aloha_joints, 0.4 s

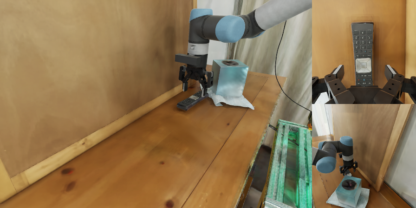R joints -205 -82 112 -120 -90 -106, 510 -87 55, 0 0 -100, 99 -15 0, 78. Camera 232 609 360, 50 -75 -44, -83 -55 0
[-3.574, -1.426, 1.957, -2.101, -1.569, -1.848, 0.92]

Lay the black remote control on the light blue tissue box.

[-3.577, -1.404, 1.994, -2.159, -1.569, -1.852, 0.92]
